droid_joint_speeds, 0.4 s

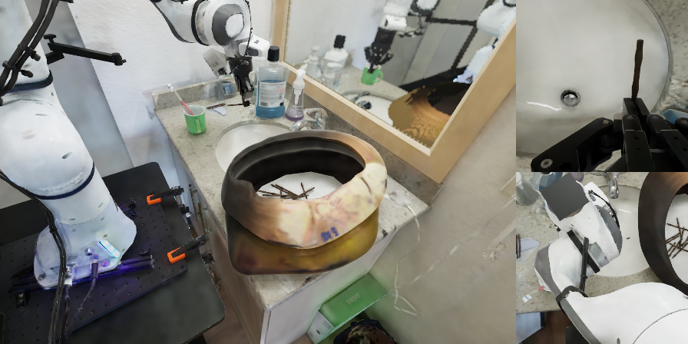R joints 11 7 11 -130 -8 142 36, 523 198 130, 12 -2 -99, 16 99 0, 5. Camera 128 -498 565, 40 60 -69, 85 -52 3

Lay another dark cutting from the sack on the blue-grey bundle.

[0.15, 0.20, 0.04, 0.15, -0.13, 0.04, 0.21, 1.00]
